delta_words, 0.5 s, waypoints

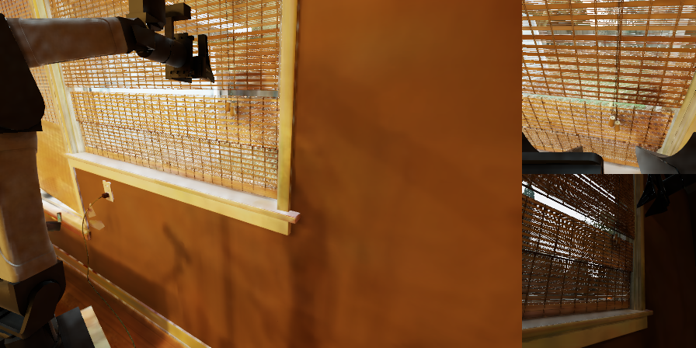R -168 -9 769, 39 13 91, 92 -1 -39, 73. Camera 398, 0 32 95, 100 0 0

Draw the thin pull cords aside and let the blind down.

R left 12 down 18 near 28 tipnear 6 cw 1 tipleft 3 open 1
